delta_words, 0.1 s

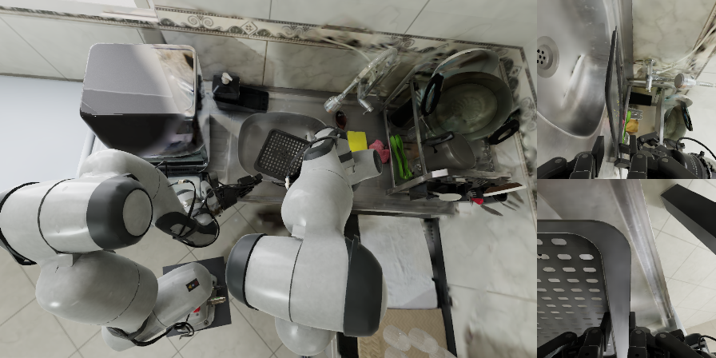R 159 904 245, -55 83 5, -37 -19 -91, 22. L 36 901 247, 83 14 54, 5 -98 17, 30. Camera 1014, 8 96 26, 100 -8 0

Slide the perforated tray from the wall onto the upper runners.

R close 22 L right 25 down 11 away 10 tipnear 1 tipright 1 open 1
